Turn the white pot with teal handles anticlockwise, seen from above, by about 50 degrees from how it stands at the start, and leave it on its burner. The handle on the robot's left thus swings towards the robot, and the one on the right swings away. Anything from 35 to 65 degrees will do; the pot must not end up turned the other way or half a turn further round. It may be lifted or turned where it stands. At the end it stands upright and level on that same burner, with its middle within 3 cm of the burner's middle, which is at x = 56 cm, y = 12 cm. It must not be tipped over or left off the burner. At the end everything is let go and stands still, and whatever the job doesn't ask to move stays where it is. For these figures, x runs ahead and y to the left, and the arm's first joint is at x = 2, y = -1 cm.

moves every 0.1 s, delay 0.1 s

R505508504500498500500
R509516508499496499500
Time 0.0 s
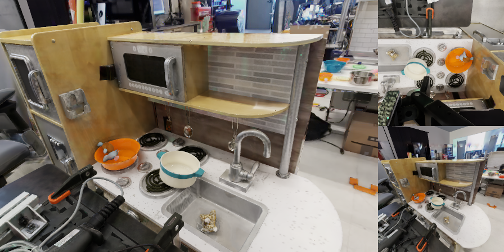C528 R426490351498598520418487556088e385426225

R516527513499492499492
R522536517498490499492
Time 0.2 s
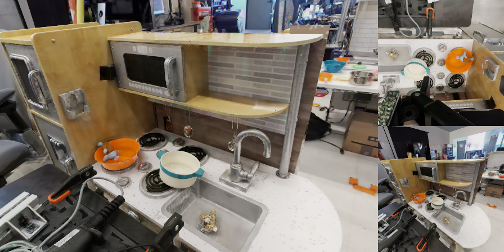C528 R427493352498598520417487554085e386425227

R526540519498488498495
R523533516498490499500
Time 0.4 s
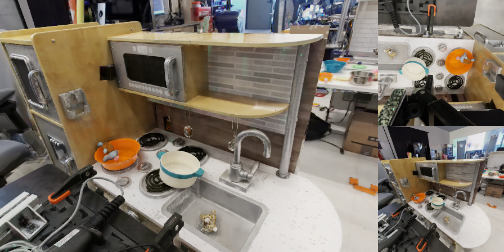C528 R429497354498598519415488552080e388423230

R522533516498490498495
R523533517498489498495
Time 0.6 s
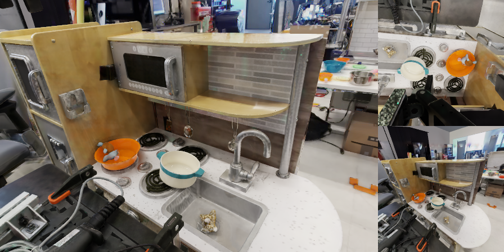C528 R432503357497598518413489548079e390420234

R525536518498488498500
R521530515498490498500
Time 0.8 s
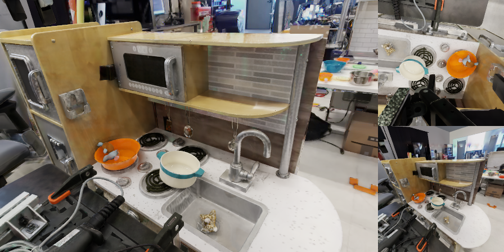C528 R435509359497599516410490543075e394417240

R522532515498489498495
R523533517498489498495
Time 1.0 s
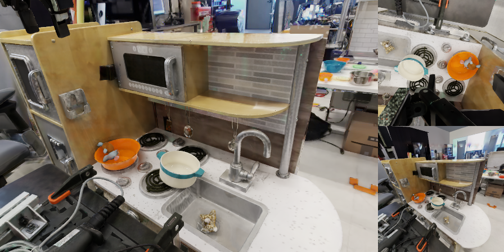C528 R437513361496599515409490540074e396416244

R526536519498488498500
R522530517498490498500
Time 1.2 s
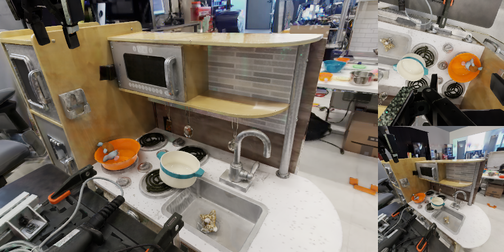C528 R440518362496599514407491536070e399414249

R523531518498489498495
R524532520498489498495
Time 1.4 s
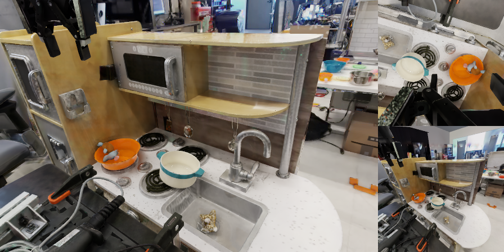C528 R442524364496599513405492532069e402413254

R527535521498488498500
R524529519499490498500
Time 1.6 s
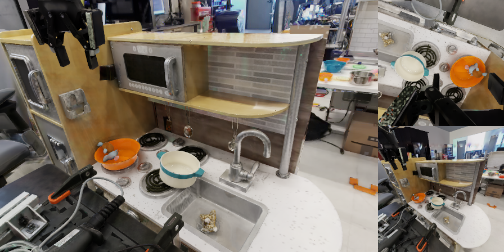C528 R445530367496599512404493526065e406412261

R524531519498489499494
R525533520498489498494
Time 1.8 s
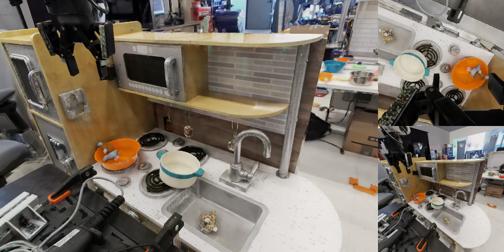C528 R447534368496599511403494523064e408412265

R527537521498488498500
R524531519499490498500
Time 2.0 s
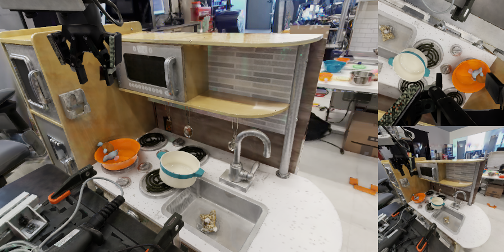C528 R450540370496599510402495517058e412412272

R524534519499489498495
R524535519499489498495
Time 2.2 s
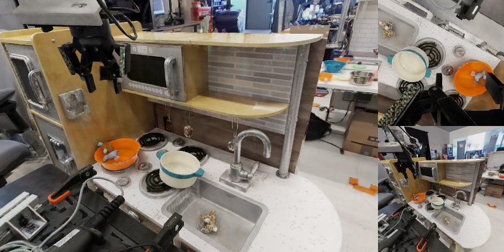C528 R453545372496600509401495513057e415413278

R526539520498488498500
R523532518498490498500
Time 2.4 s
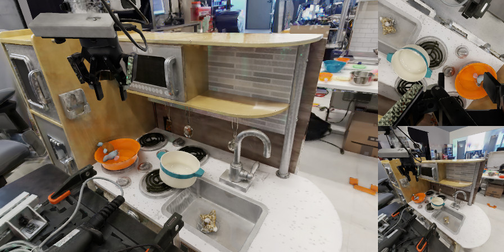C528 R455550374497600508400496508053e419415284

R523534518498489498500
R523537519499489498500
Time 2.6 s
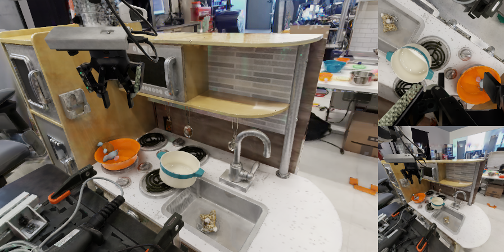C528 R457554375497600506400496505053e421416288

R525540520499488498500
R522534517499490498500
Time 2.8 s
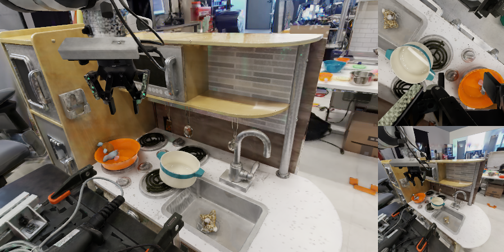C528 R459561378497600505400497499053e425419294

R522536517499489498500
R522538518499489498500
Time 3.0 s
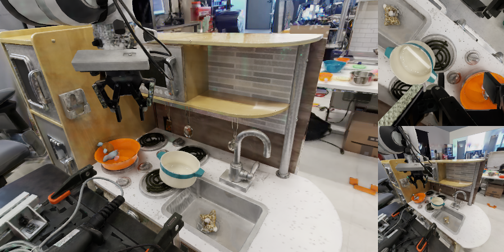C528 R461567379497600504400497495053e428422299

R523542518499488498500
R520535516499490498500
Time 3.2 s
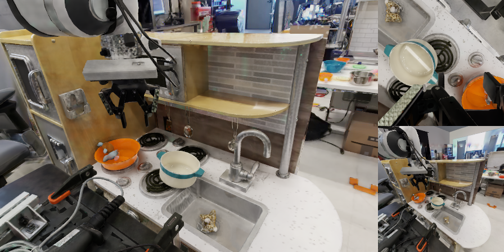C528 R463572381498600503401498490053e431425304

R519537515499490498500
R518535515499490498500
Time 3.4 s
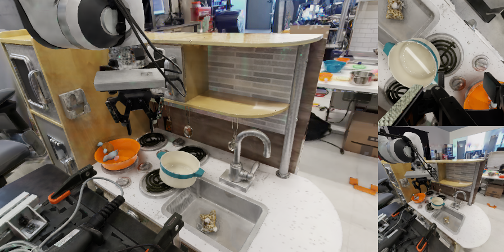C528 R465578382498600502401498486053e433428308

R517533514499490498500
R516530513500491498500
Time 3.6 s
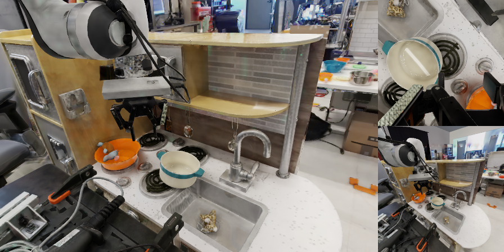C528 R466583383498600501402498482053e436432312

R515525512500492498500
R513518511500493499500
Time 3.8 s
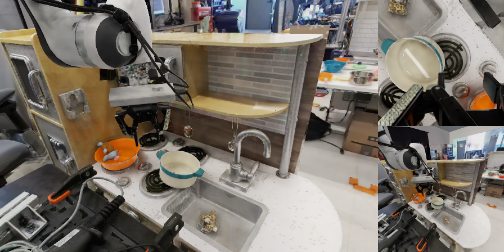C528 R467586384498600500402498480053e437434314

R512514510500494499500
R511511509501495499500
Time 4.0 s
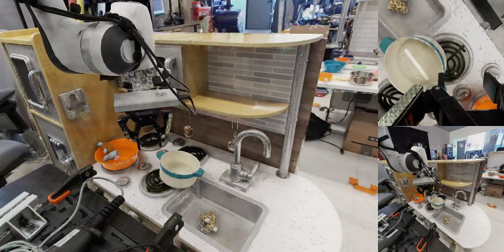C528 R468590385498600500403498477053e438437316

R511510507501495498500
R510510506501495498500
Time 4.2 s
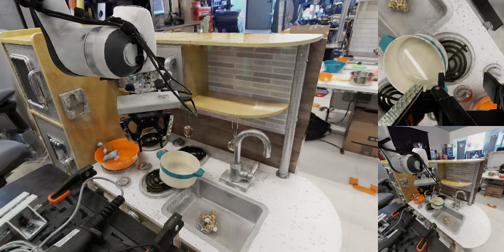C528 R468591385498600500403498476053e439438317

R510510506500495498500
R509510506500495499500
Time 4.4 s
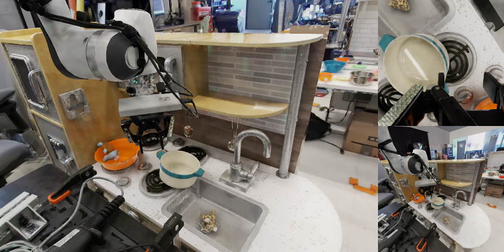C528 R469592385499600499403499475053e439439318

R509508506501496499500
R509505506501496499500
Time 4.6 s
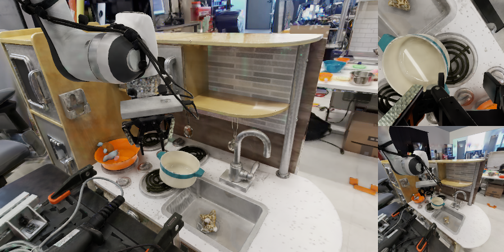C528 R469594385499600499404498474053e440440319

R508502505501497499500
R508500505501497498500
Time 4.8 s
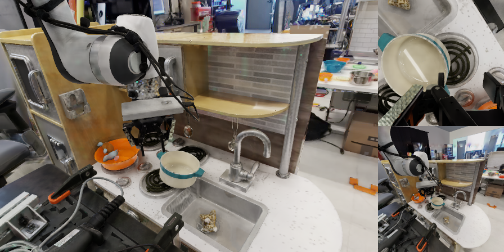C528 R469595386499600499404498473053e440441319

R508499505501498498500
R507499504
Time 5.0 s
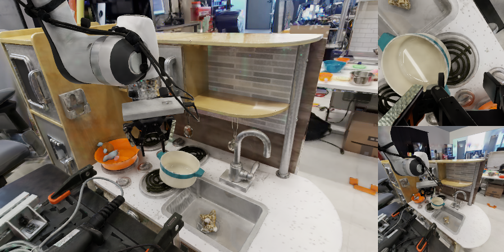C528 R469595386499600499404499473053e440441319

R506500503
R504500502
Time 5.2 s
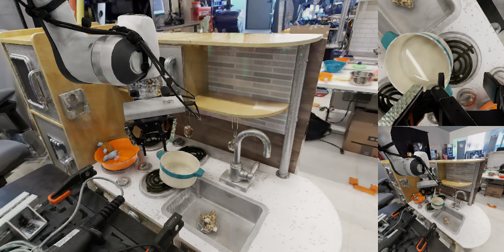C528 R471594386500600500404500472053e440441320

R502501501
hold
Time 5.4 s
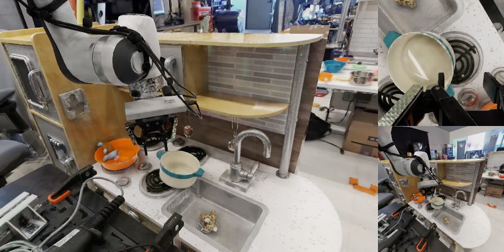C528 R471595387500600500404500471053e440441320

hold
hold
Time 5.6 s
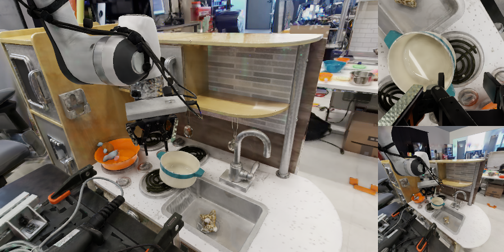C528 R471595387500600500404500471053e441442320

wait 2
R501507502
R502514504
R503522505
R503529505
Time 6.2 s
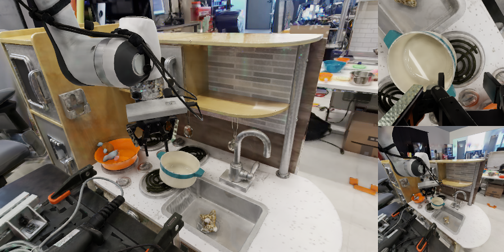C528 R471596387500600500404500471053e441443321

R503532506
R504534506
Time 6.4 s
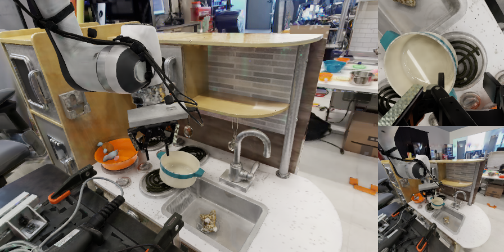C528 R471600387500600500404500471053e442445322

R503532506
R503528505
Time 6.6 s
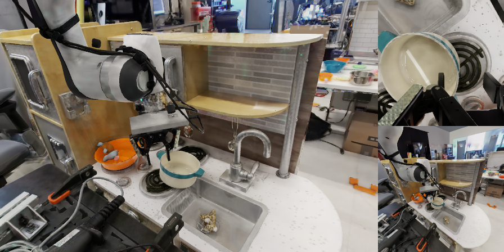C528 R472605387500600500404500471053e443449325

R502521504
R501515504
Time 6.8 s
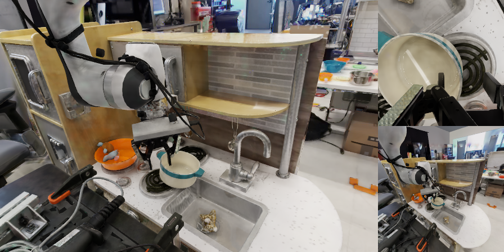C528 R472609388500600500404500471053e444452326

R501511503
R501506503500500500495
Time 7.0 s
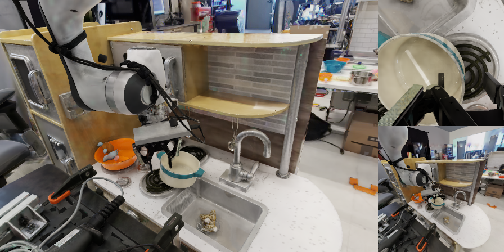C528 R472612388500600500404500471053e445454328

R500504502500500500495
R500501501500500500482
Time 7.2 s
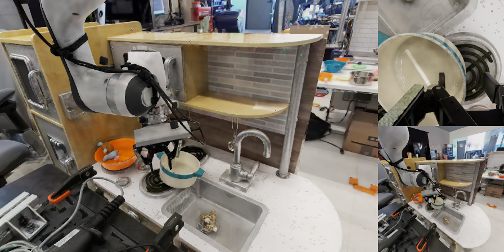C528 R472613388500600500404500471048e445455328

R500500501500500500485
R500499501500500500471
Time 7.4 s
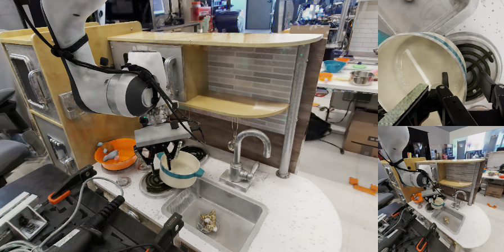C528 R472613388500600500404500471039e445455328

R500499500500500500482
R500499500500501500473
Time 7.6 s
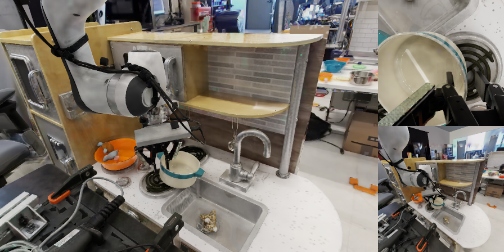C528 R473613389500600500404500470023e445455328

R499499500500501500483
R499498500500501500488
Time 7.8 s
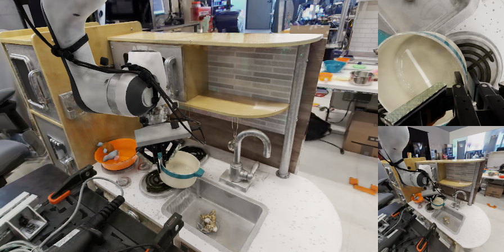C528 R473613389500600500404500470009e445455328

R499498500500501500495
R499495499
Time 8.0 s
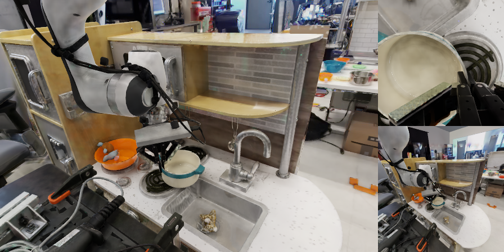C528 R473613389500600500404500470004e445455328

R499492499
R499489499
R499485499
R499485499
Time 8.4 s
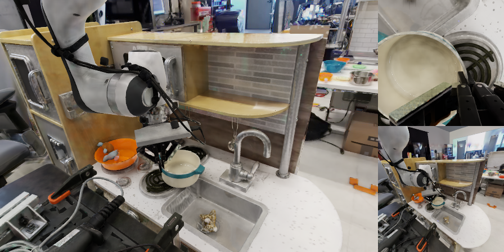C528 R473613389500600500404500470003e445455328

R499486498
R498489497
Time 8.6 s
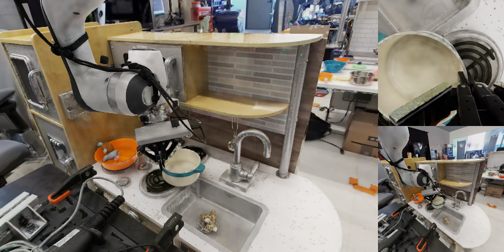C528 R473612390501600501404501470003e445455328

R497490496
R496492494
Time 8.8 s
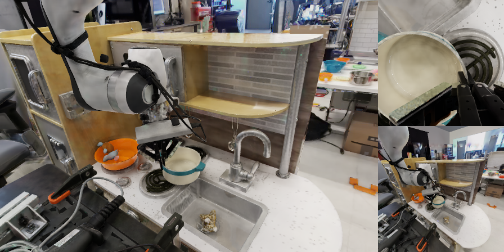C528 R473611390501600501404501470003e445454328

R496494494
R496496495
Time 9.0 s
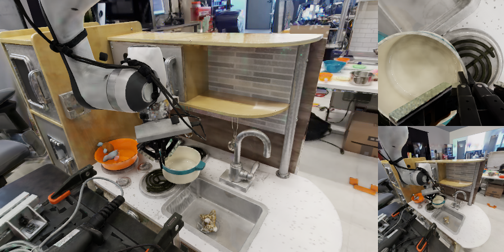C528 R473610390501600501404501470003e444454327

R497498497
R498499499
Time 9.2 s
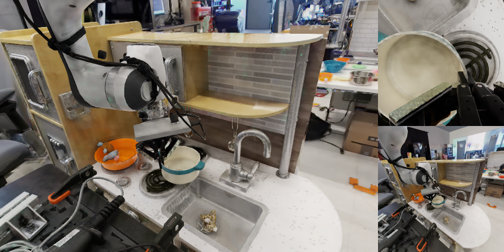C528 R473609388501600500404501470003e444453327

hold
hold
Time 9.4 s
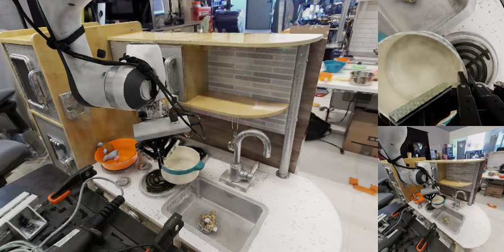C528 R472609388500600500404500471003e444452326

R500501502
R500501502
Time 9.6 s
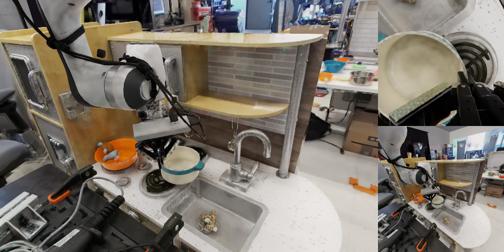C528 R472609388500600500404500471003e444452326

R500501502
hold
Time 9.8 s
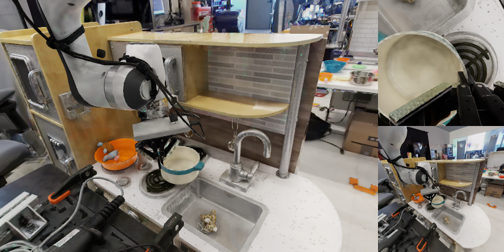C528 R472609388500600500404500471003e444452326

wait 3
R499501499500496500497
R497501497500493500497
R494501494500486500497
R492501489500480500497
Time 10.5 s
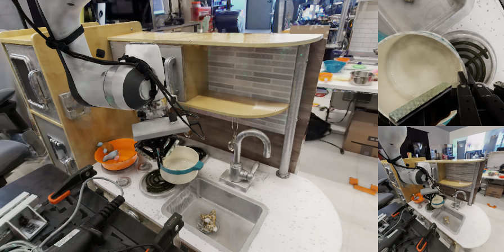C528 R472609388500600500405500469003e444452327

R491501486500477500497
R491499485501476500497
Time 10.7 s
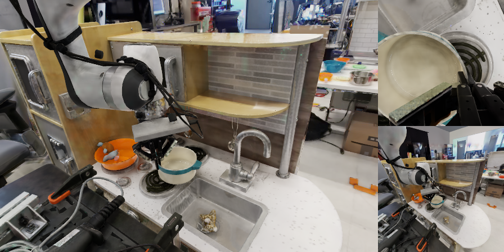C528 R470610387500600499408500461003e444452326

R493498485502475500497
R493496486502474500497
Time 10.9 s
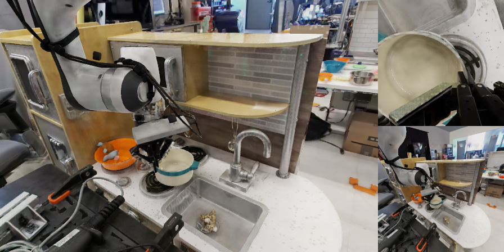C528 R468610385500600498412499452003e444452326

R493496487503474500497
R493495488503474500497
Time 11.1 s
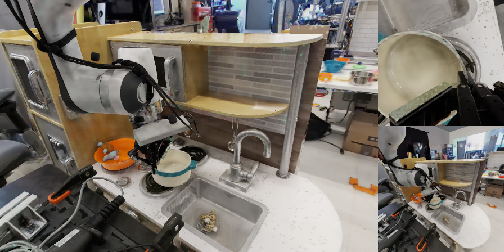C528 R467610383500600497419498442003e445451325

R493496489503474501497
R493496490503474501497
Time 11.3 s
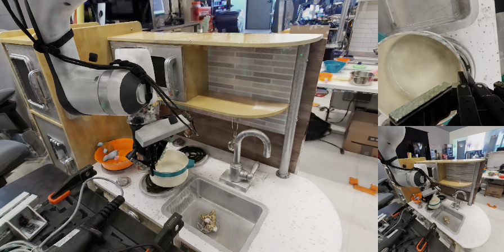C528 R466610381500600497428498431003e446450324

R494496491503474501497
R494496491504474500497
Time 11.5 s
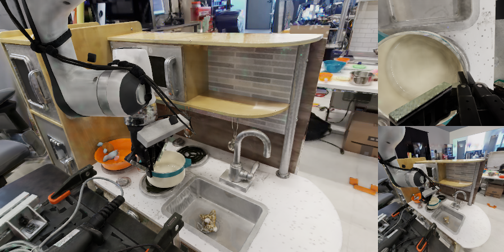C528 R465610380500600497434497425003e446450323

R494498492504474500497
R494500492504474500497
